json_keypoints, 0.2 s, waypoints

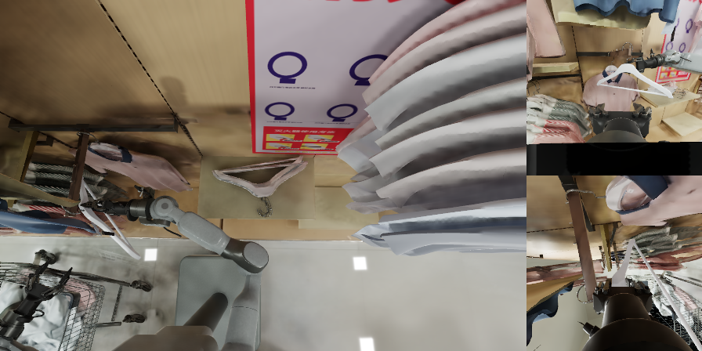R 501 349 326, 5 99 -13, -14 -12 -98, 44. L 296 466 248, 90 -33 -28, -35 -94 1, 89. Camera 374 -290 1250, 26 0 -97, 0 -100 0
{"right": {"points": [495.4, 230.6, 341.3, 505.9, 353.3, 357.1, 496.7, 345.6, 294.5]}, "left": {"points": [187.7, 505.8, 281.6, 276.6, 414.3, 248.1, 314.5, 517.0, 247.2]}}

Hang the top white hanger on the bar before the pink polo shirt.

{"right": {"points": [500.7, 230.8, 335.4, 507.9, 350.9, 329.7, 505.0, 348.5, 310.1]}}
